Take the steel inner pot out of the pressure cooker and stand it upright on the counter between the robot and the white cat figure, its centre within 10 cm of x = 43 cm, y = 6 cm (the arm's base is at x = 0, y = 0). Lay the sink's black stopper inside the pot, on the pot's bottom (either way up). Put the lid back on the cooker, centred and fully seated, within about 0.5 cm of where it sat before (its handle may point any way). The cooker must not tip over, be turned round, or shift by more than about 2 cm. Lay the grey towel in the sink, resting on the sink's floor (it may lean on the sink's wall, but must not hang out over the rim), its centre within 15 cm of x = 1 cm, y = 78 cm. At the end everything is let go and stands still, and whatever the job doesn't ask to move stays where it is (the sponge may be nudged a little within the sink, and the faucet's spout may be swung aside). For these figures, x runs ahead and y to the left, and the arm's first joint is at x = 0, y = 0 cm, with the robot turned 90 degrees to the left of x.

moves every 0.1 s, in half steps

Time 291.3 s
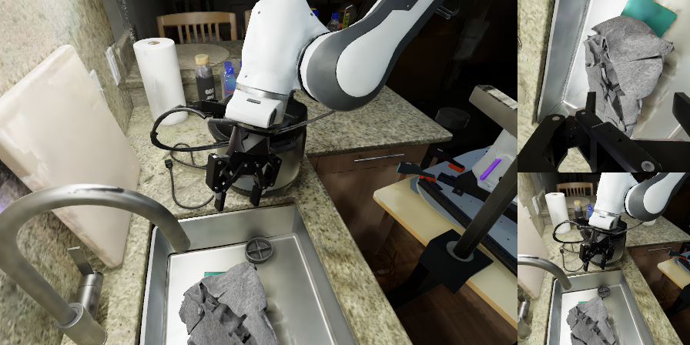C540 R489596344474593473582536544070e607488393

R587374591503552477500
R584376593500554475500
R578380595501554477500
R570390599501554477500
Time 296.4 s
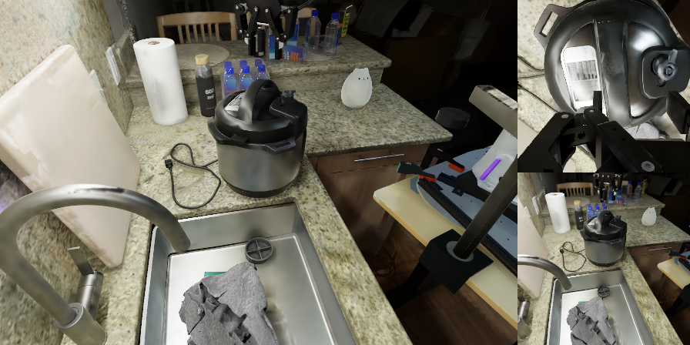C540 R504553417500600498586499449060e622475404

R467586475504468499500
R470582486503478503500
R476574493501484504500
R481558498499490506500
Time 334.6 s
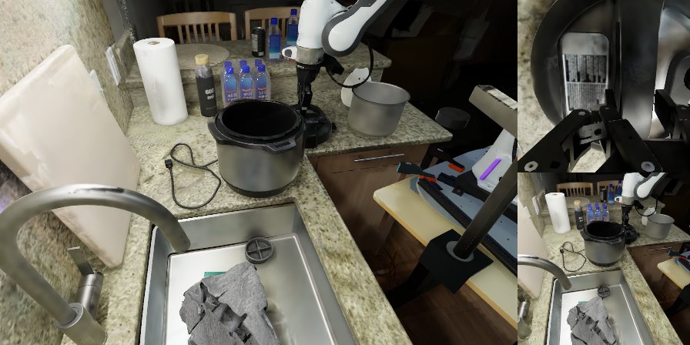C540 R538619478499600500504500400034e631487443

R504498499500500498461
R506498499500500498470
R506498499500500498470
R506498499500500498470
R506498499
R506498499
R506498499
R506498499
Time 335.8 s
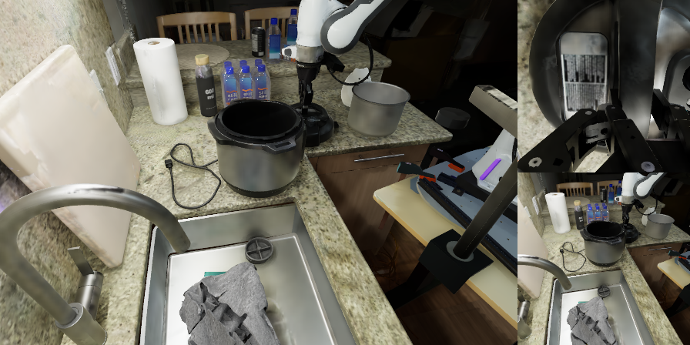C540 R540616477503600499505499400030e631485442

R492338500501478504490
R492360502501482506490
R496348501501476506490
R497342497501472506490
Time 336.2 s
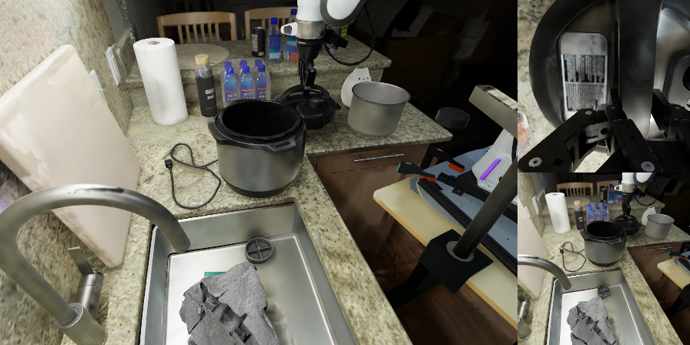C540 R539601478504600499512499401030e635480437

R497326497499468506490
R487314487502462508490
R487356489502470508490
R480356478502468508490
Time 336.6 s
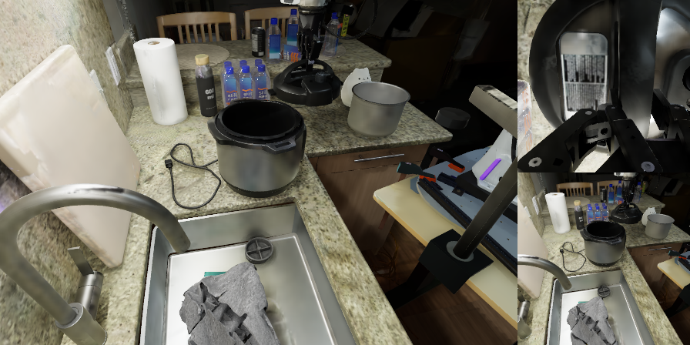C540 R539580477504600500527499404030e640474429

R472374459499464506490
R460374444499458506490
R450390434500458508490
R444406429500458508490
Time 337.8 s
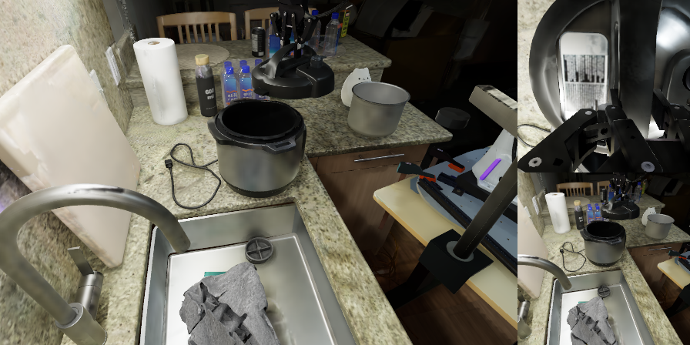C540 R522560444504600500570498429030e636472421

R426472431499466506490
R424472429498466509490
R424472429498466509490
R424472429498468509490
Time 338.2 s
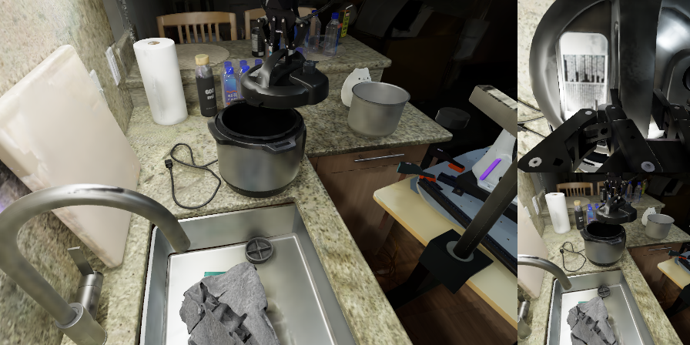C540 R514560431504600501581498441030e630475422

R423472428497468507490
R426472429496468507490
R437472449496474507490
R443478460496478509490
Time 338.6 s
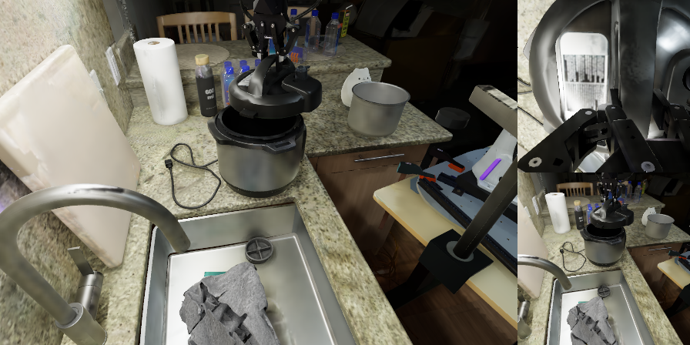C540 R507560420504600502588497452030e624479423

R448482469496480509490
R452484472498482509490
R454484472497484507490
R462480480497486507490
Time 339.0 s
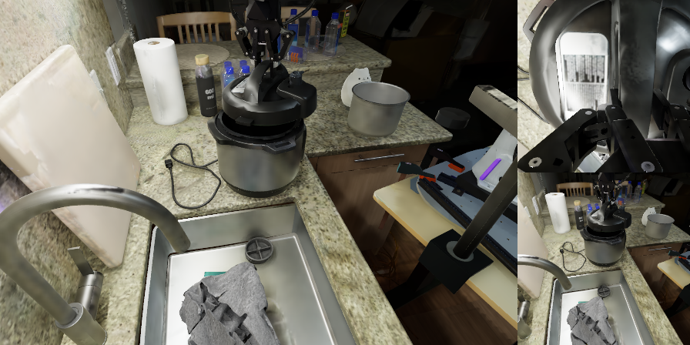C540 R504562416504600501591497458030e620481423

R466482487498490509490
R470484497498492509490
R473488500498492509490
R473490500498492509490
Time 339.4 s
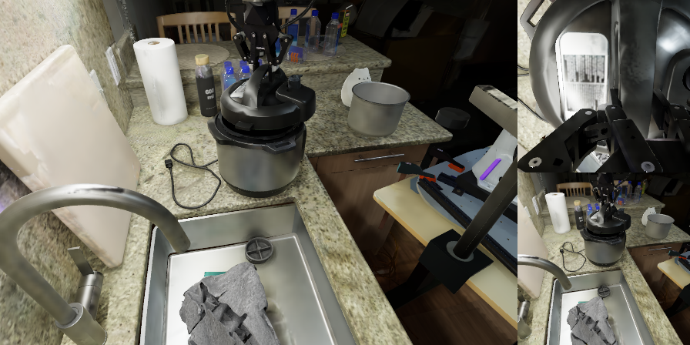C540 R503564414505600501591496459030e619483424

R473492498498494511490
R470492497498494511490
R470488497498494511490
R471482499499494513490
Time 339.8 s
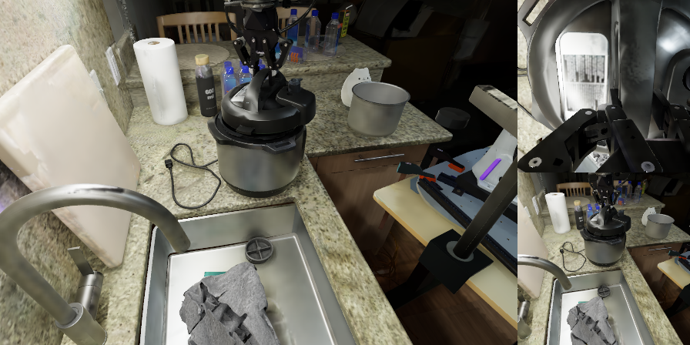C540 R503566414506600501591495460030e618484424

R471478499499494513490
R469476501499496513490
R469474501499496513490
R469474501499496513490
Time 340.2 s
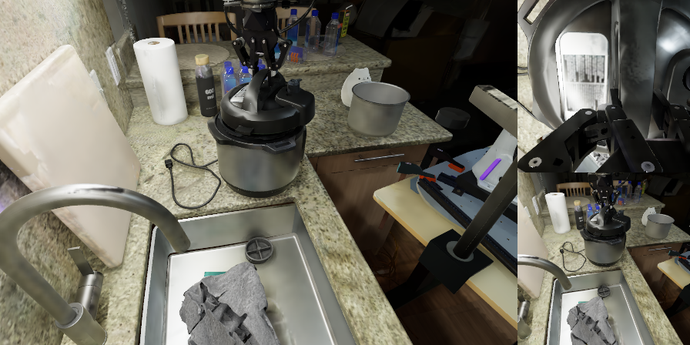C540 R502566414505600500592496460030e618484424

R473476500501496512490
R482482500500496508490
R494488499
R500494500
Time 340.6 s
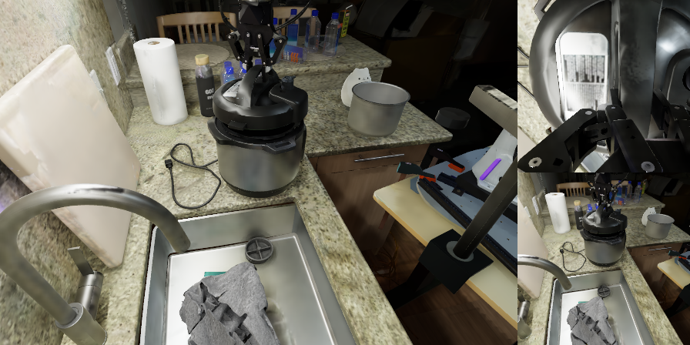C540 R499564414501600500593499462030e618484424

R504496499
R504498499
R504500499
R504500499
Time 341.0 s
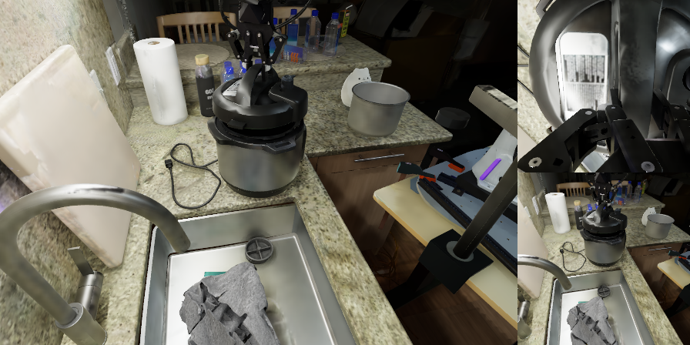C540 R499563414500600500593500462030e618484424

R504502499
R504502499
R504502499
R504502499
R504502499
R505510497
R505518497
R505524495
R501526498
R500528500
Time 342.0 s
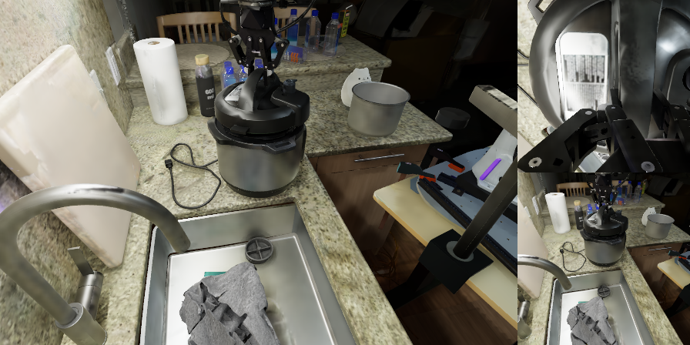C540 R500566413501600500593499463030e618484424

R497528505
R496522507
R496522507
R493522506
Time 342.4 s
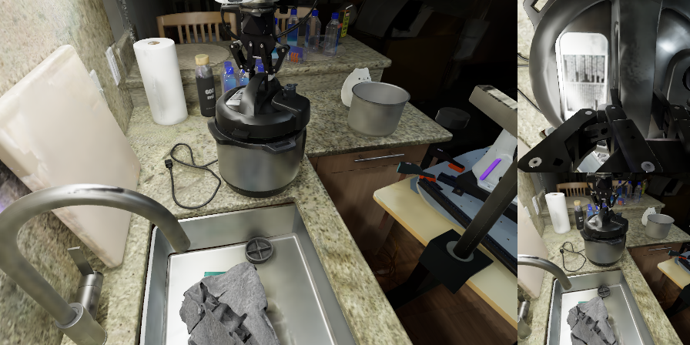C540 R501568413501600500593499463030e618484424

R493520506
R493524506
R493528506
R493526506
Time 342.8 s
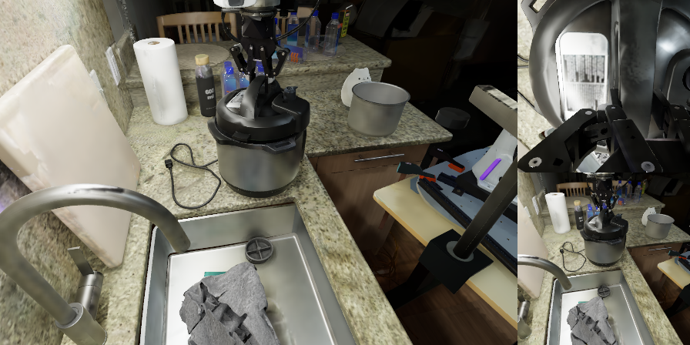C540 R501570413501600500593499463030e618484424

R493520504
R493516504
R493512504
R493512504
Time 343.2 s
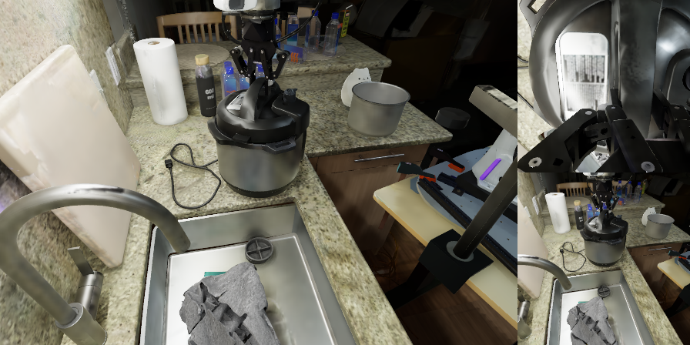C540 R501572413501600500593499463030e618484425

R493510504
R494508501
R496504501
hold
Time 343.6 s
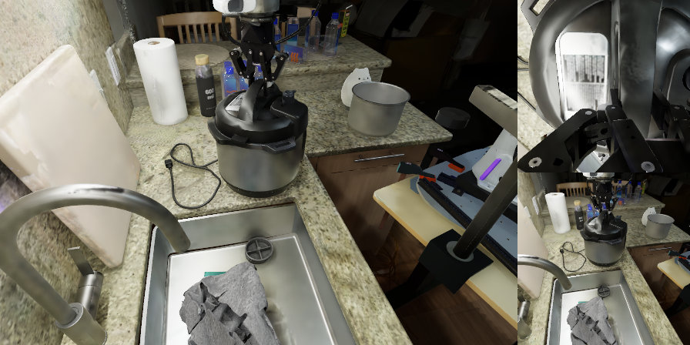C540 R500572414501600500593500462030e617485425

hold
R498502499500500500525
R498502499500500500525
R498502499500500500525
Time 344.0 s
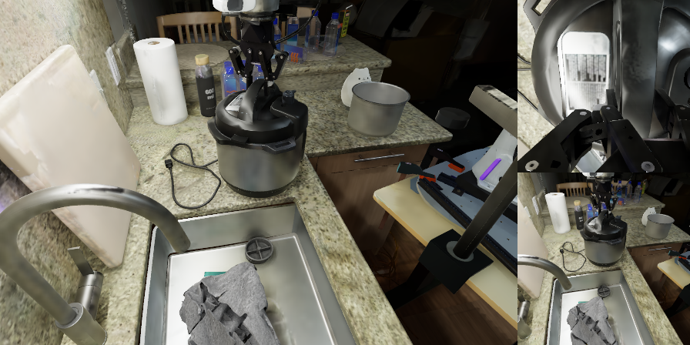C540 R500572414500600501592500462042e617485425

R502504500500500498518
R504508499500500498509
R506508499
R506508499
R506508499
R506508499
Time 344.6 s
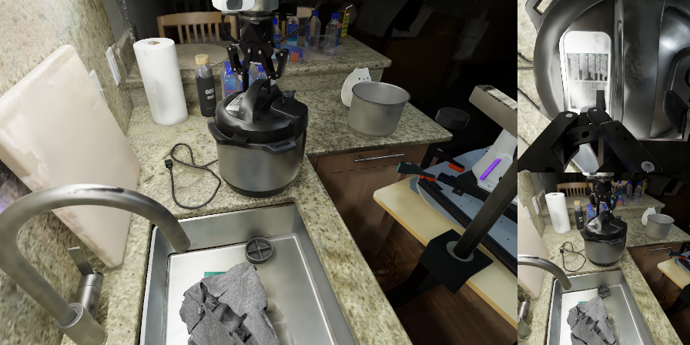C540 R499572414500600500592500462055e617485425

R504506499
R504504499
hold
hold
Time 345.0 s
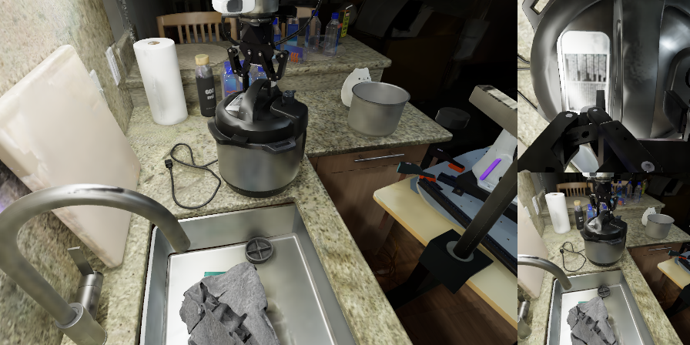C540 R500573413500600500592500462055e617485425

R502474500
R502446500
R503418487502506500500
R506394472502514500500
R510416444502524500500
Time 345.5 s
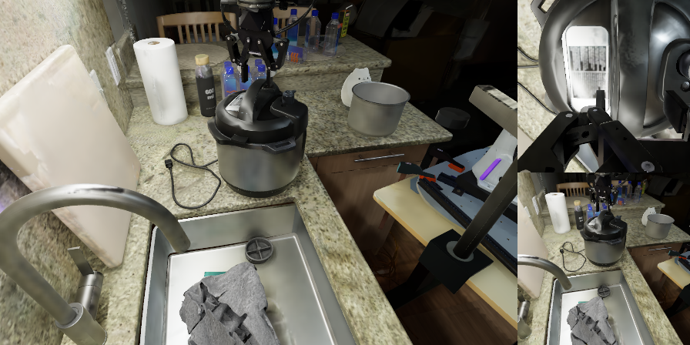C540 R499564412499600502591501459055e618483423

R512448421502532500500
R515480404502538500500
R515500398502540500500
R518510401502542500500
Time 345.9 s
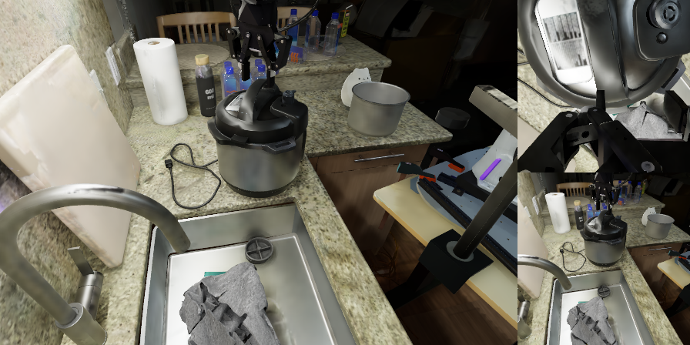C540 R500561397500600503582502443055e618481418

R515512406503544503500
R510512411503544505500
R509512414506544507500
R507516416506544507500
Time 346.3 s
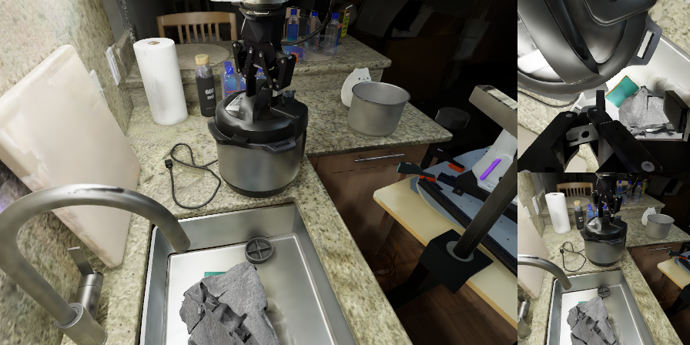C540 R502564382500600505568503427055e617481413

R503520417506546507500
R501530424508546508500
R498538429508546508500
R495554435508546508463
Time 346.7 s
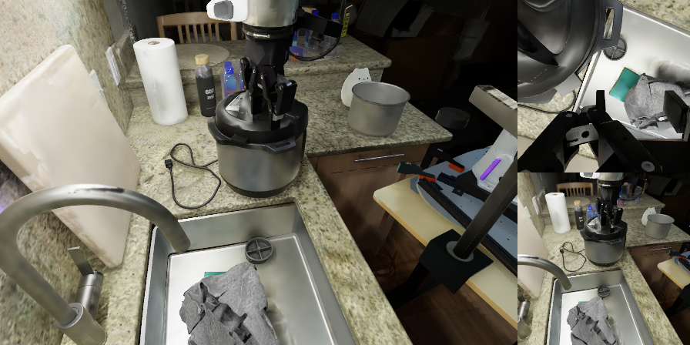C540 R503569369500600508549507413054e615481408

R492564440506546509463
R486578450504544509465
R484588459502542510475
R481594470502540510484
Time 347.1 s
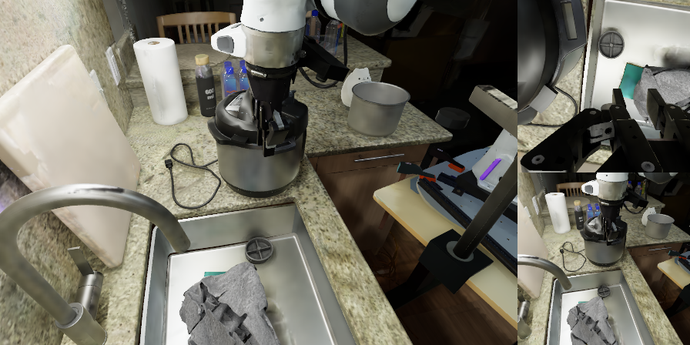C540 R503578362499599511530511405024e612483404

R480598478502538508494
R480598486502534508500
R481598490502532508500
R482598492502530508500
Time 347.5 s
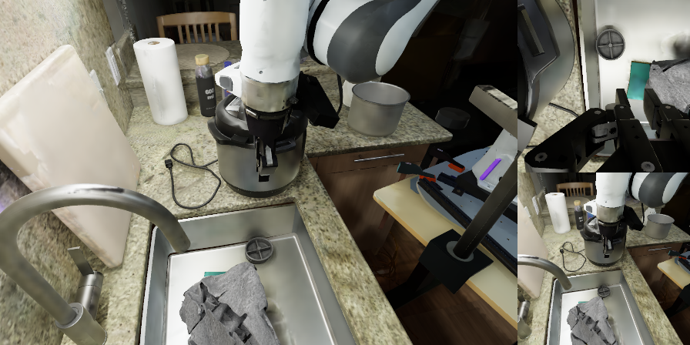C540 R501594360498599513510513401018e606489402

R482598494502530508500
R482598492502530510500
R480598492502530510500
R480600492502530508500
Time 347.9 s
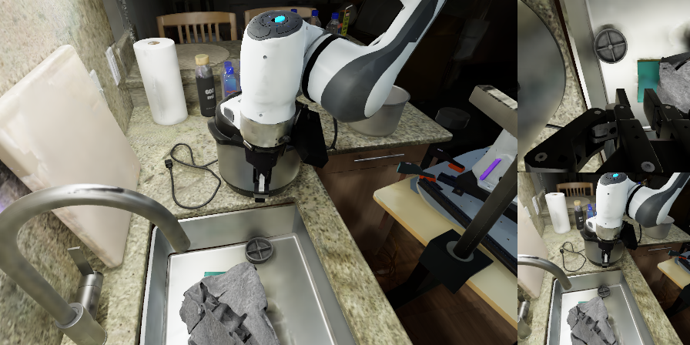C540 R500609360497599515494515401018e601495401

R480600492504530507500
R478598493504530507500
R473598490502530510500
R471598490502528510500
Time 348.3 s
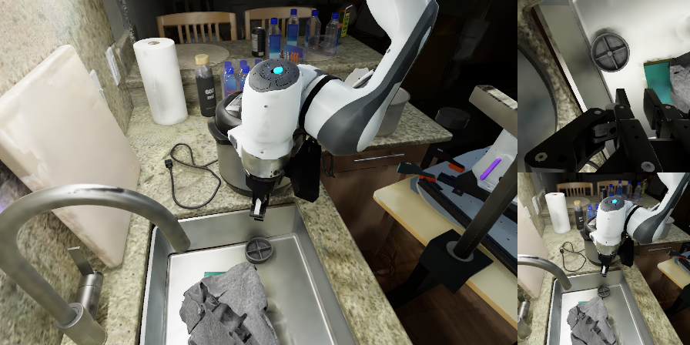C540 R500623359497599517478516404018e596502398

R469600491502528510500
R469600491502530508500
R467598491502528508500
R470574493502520508500
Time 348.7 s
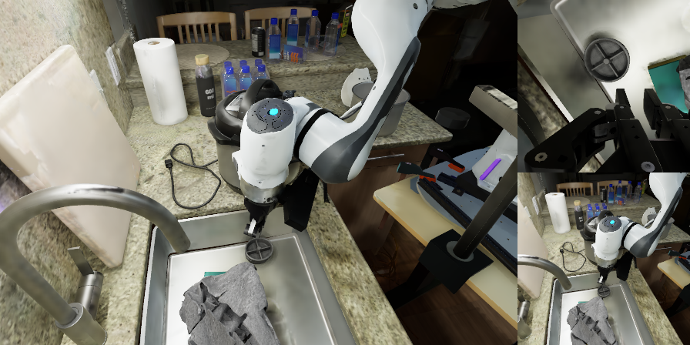C540 R499636359498598518466516408018e592509395

R471566492504518507500
R474556494504516507500
R474552494503516505500
R476548493501514506500
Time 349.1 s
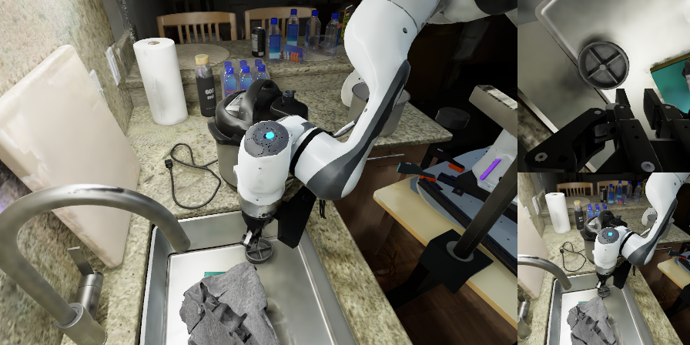C540 R497645359498598520456517412018e589516393

R476542493501512506500
R478538495501510506500
R481532496501508506500
R481528496501506506500
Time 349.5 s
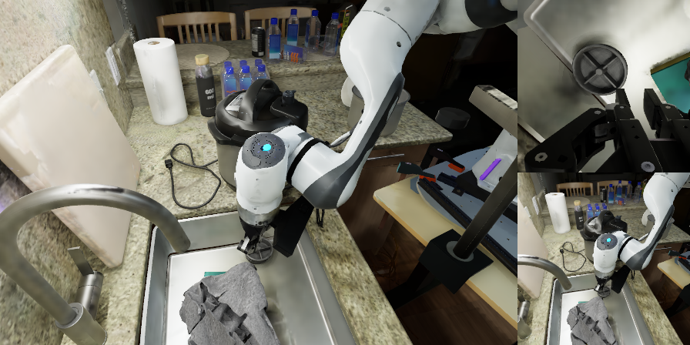C540 R497650358498598520451516414018e588520391

R483526496503506503500
R483526496503506503500
R485524495503504503500
R487520497
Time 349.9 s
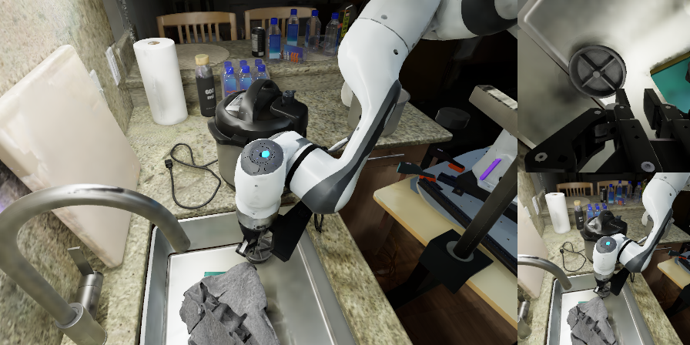C540 R496653358498598520449516415018e587522390

R487514497
R487510499
R487506499
R487506499
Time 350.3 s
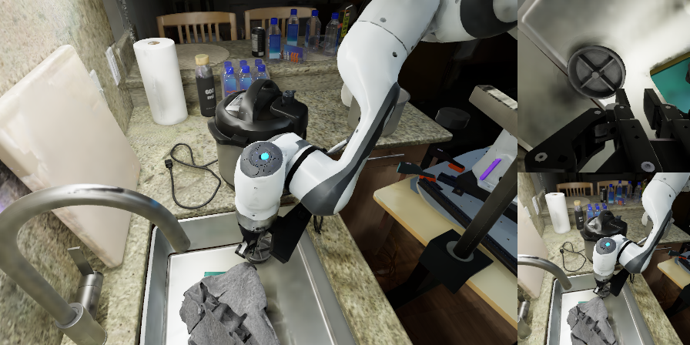C540 R496653358498598520449516416018e587523390

R489506498
R491506498
R495506497
R498504499
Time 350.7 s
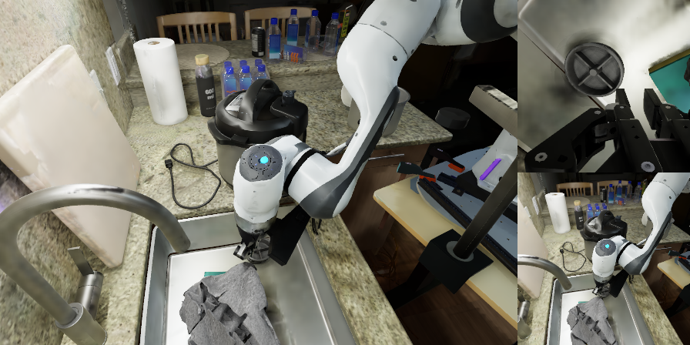C540 R495654358497598521449517416018e587524389

hold
hold
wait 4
R501520504
R502542508
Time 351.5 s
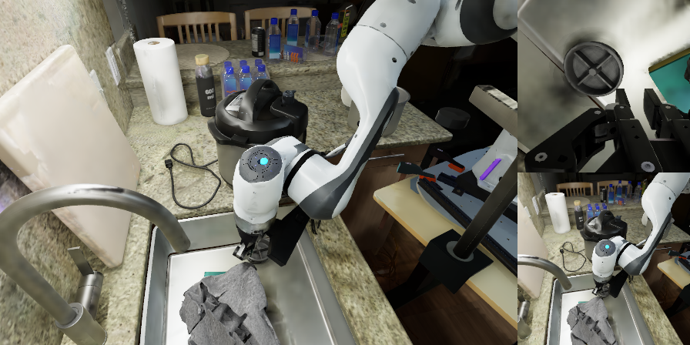C540 R494655358496598521449516416018e586525389

R501566514
R498584517
R493584516
R491576512
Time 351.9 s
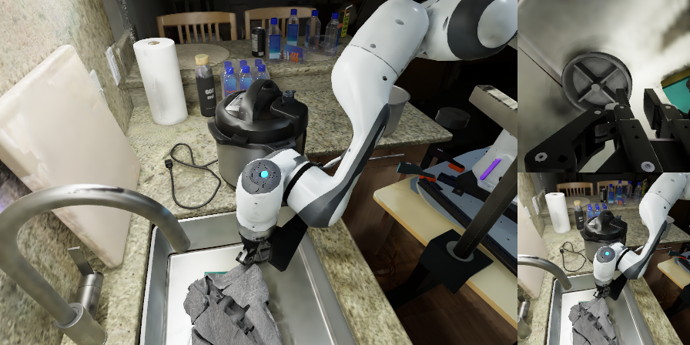C540 R495666361497598521448516416018e585532389

R489556507
R488540503
R488530501
R489526498
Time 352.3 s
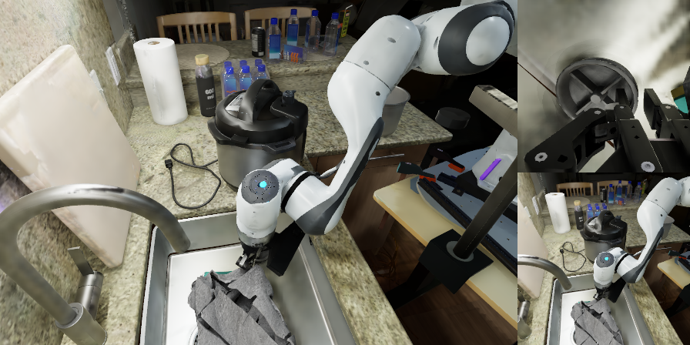C540 R495672362497598521447516417018e585537389

R491518498
R493514497
R493508497
R495504497502494500500
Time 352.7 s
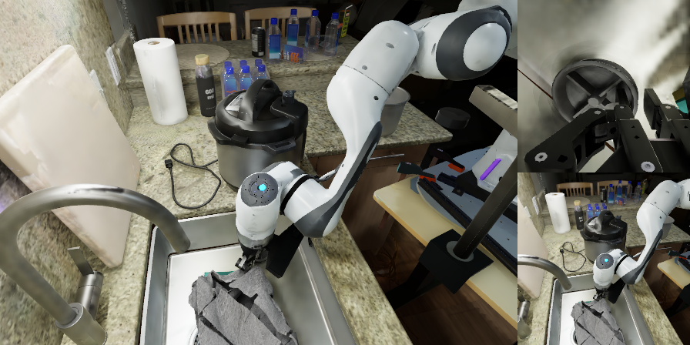C540 R494674363497598521447516417018e585539388

R495504497502494500500
R497502497502494500500
R498504499502496500482
R500502500502496500482
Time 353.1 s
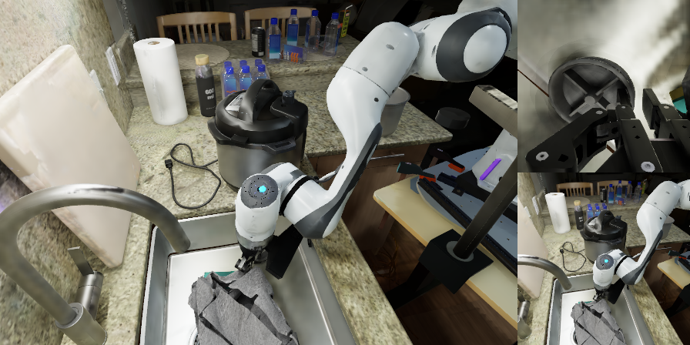C540 R494674362496598521449516416012e585540388

R500502500500498498484
R502500501500500498491
R502500501500500498492
R502500501500502498492
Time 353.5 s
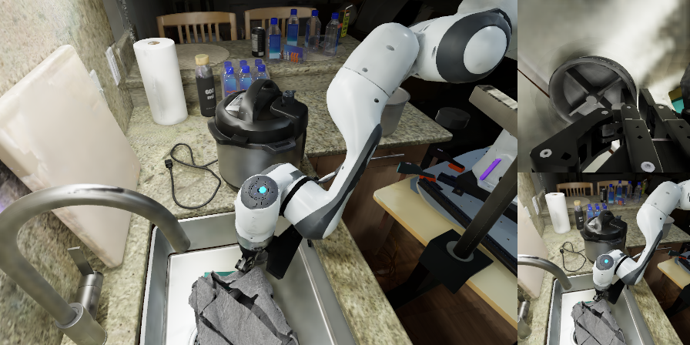C540 R494674362496598521450516415008e585540388

hold
hold
hold
hold
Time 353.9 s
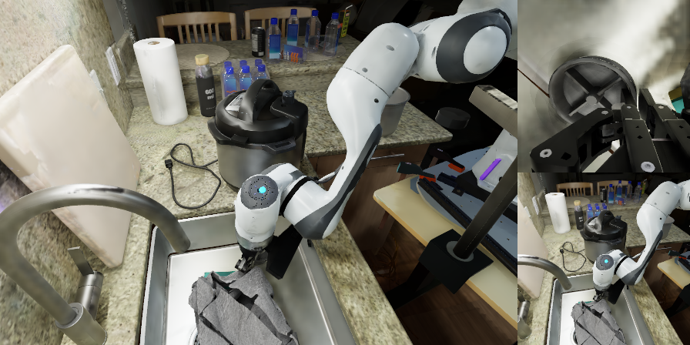C540 R493674362496598521450516415008e585540388

R502482501
R504464499
R504432493
R507400488
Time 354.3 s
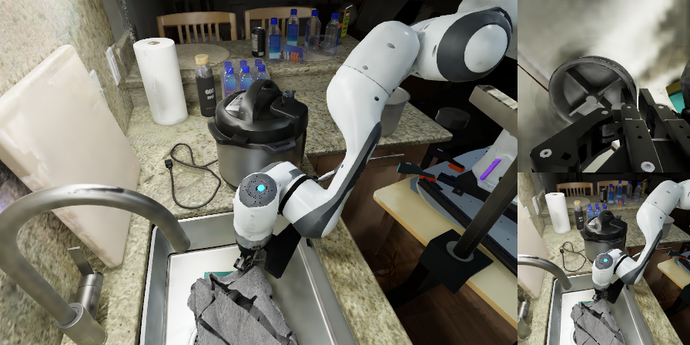C540 R493673362496598521449516415008e585540388

R514374482
R524360478
R533374482
R538396487
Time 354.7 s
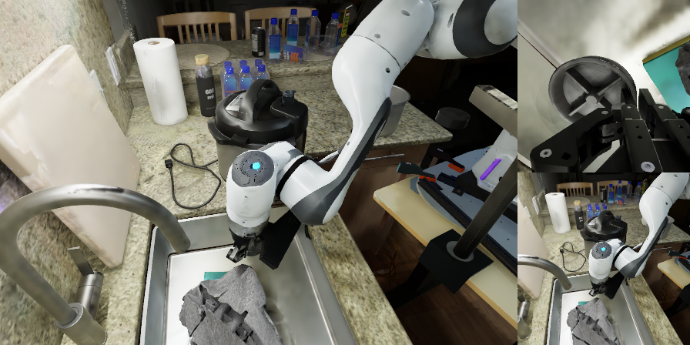C540 R490657358495598521449515416008e586530388

R540432497
R538460503
R534478506
R532486507
